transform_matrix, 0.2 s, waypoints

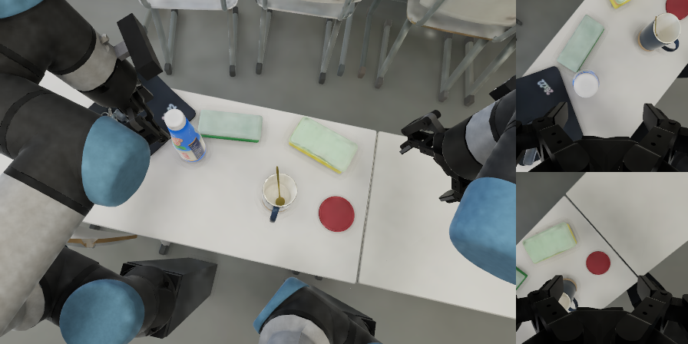R 334 -231 326, 2 0 -100, -67 -74 -1, 85. L 345 226 282, 1 -25 -97, -78 -61 14, 85. Camera 156 4 810, 24 4 -97, 22 -98 1
right matrix: 0.742 -0.670 0.019 0.334 -0.670 -0.742 -0.002 -0.231 0.015 -0.011 -1.000 0.326; gripper: 0.085
left matrix: 0.627 -0.779 0.015 0.345 -0.753 -0.611 -0.246 0.226 0.201 0.143 -0.969 0.282; gripper: 0.085

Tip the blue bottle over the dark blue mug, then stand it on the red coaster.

left matrix: 0.335 -0.925 0.179 0.365 -0.720 -0.374 -0.584 0.242 0.608 0.067 -0.792 0.250
